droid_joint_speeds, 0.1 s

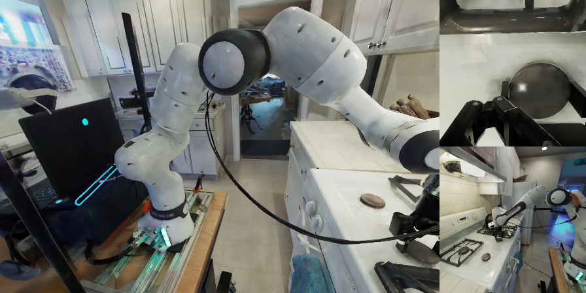R joints -8 34 7 -94 -7 127 -88, 677 -27 -1, -2 -3 -100, -100 -3 2, 67. Camera 314 -424 431, -25 89 -39, 97 25 -7

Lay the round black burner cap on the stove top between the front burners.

[0.01, -0.01, -0.01, -0.01, 0.00, 0.01, -0.02, 0.68]
